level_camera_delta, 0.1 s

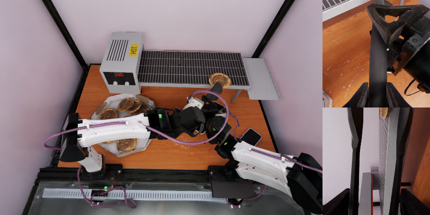R 181 641 423, -12 5 99, -3 100 -6, 49. L 113 607 325, 46 66 60, 80 0 -60, 17. Camera 851, -1 85 52, 100 2 0

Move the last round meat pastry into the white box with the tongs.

R507501504502500502496 L508516506498503503495
